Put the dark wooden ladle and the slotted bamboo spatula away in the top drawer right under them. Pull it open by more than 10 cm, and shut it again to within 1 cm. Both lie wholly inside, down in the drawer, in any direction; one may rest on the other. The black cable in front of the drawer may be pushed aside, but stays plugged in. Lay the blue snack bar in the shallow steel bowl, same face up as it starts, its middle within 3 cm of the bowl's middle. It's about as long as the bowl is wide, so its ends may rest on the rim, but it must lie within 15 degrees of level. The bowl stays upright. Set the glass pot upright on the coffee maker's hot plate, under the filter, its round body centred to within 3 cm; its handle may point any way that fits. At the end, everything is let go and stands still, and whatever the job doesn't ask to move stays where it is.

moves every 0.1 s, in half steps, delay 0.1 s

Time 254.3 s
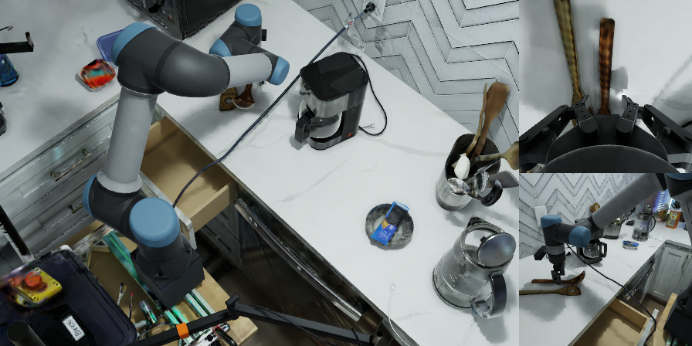C559 R492906580500600500599500488065

R495508497
R495504497
R496502498
R496502498
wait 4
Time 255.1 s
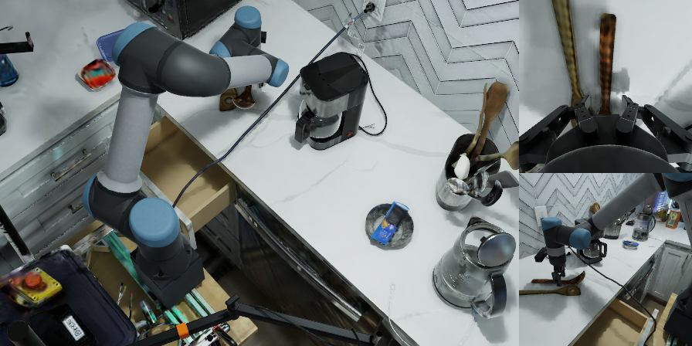C559 R491908580500600499599500488065

R499500498502502499460
R499500498502502499460
R499500498500500500460
R500498500500500500460
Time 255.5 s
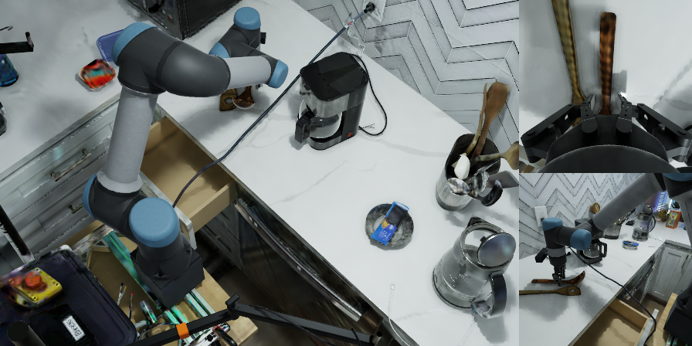C559 R491908579500600500599500487040

R500498500500500500467
R502498499502500499479
R501490502500500500479
R503480503500500500479
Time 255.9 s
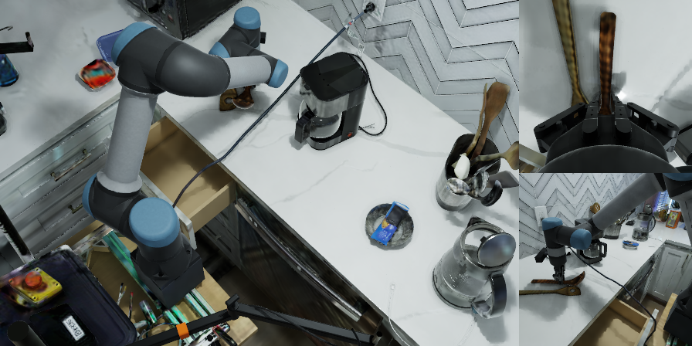C559 R491908579500600500599500487021

R500462503
R500448500
R485450491502516499490
R471462483502532499490
